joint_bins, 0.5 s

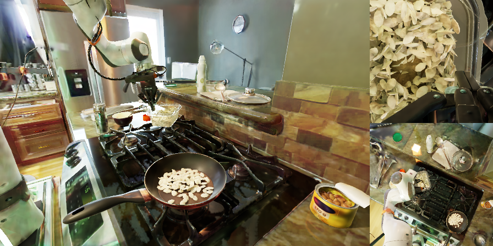R joints 11 15 20 -113 -17 128 -3, 536 285 127, 10 -9 -99, -68 72 -13, 3. Camera 197 -540 373, 50 79 -35, 84 -54 -1

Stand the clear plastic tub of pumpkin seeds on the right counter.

127 121 130 132 133 118 124 0
